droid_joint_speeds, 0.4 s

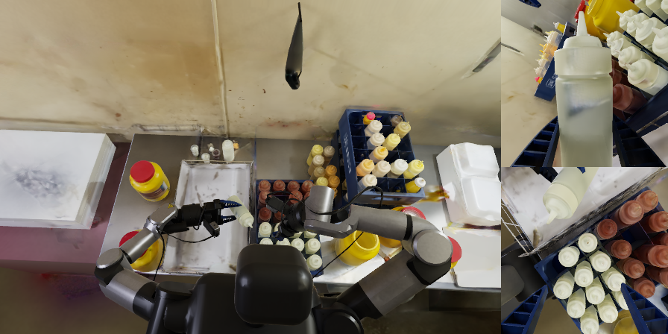R joints 63 -140 -93 -132 71 -63 109, 294 -95 375, 16 26 -95, 85 -52 0, 83. L joints -28 62 -45 -92 -22 -43 82, 377 72 259, 21 -96 -18, -52 5 -85, 53. Camera 4 28 1359, 47 0 -88, 4 -100 2

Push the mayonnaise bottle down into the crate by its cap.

[0.00, 0.00, 0.00, 0.00, 0.00, 0.00, 0.00, 0.18, -0.16, -0.51, -0.25, 0.53, 0.45, -0.56, -1.13, 0.89]
